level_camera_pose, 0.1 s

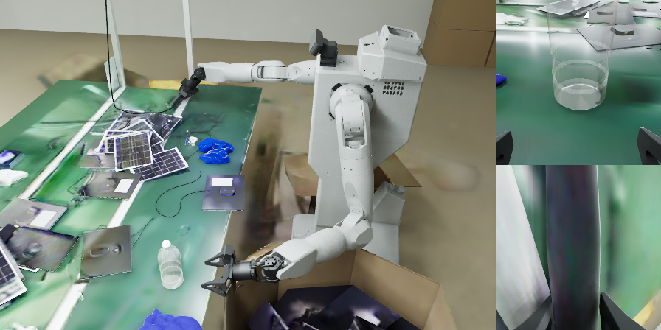R -379 1092 2299, -60 78 18, -75 -62 23, 32. L -130 1065 945, -98 17 5, 5 -1 100, 88. Camera 1114, 0 56 83, 100 0 0
R405773825440578518425438523032 L467766486402517505505499600088

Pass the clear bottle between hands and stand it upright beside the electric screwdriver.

R405773824440578518425438523031 L459766486401515505505499600090
